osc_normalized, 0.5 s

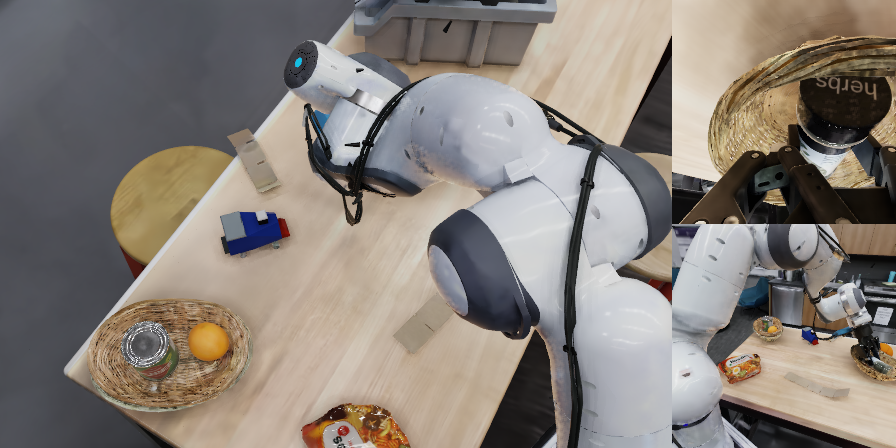R 571 -341 48, -23 -57 -79, 92 -39 2, 47. Camera 148 269 997, 36 -35 -87, -70 -72 0

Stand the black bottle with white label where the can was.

[0.002, 0.004, 0.334, -0.001, 0.000, 0.005, 0.85]
